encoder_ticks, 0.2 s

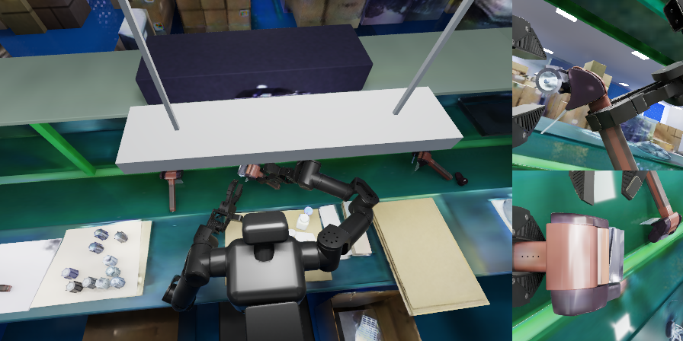R joints -67 -55 66 -121 -64 51 7, 498 -26 184, 40 61 -68, 90 -39 19, 30. L joints 20 27 -12 -128 -55 -1 2, 449 89 204, 89 -42 17, 2 -33 -94, 55. Camera -192 35 1347, 53 -4 -85, -9 -100 -1
1286,1428,2796,667,1323,2623,2131,30,2277,2361,1912,588,1417,2041,2065,55

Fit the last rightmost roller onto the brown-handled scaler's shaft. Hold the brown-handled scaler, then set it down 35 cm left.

1288,1376,2820,673,1436,2543,2200,0,2380,2408,1942,541,1425,2046,2128,68
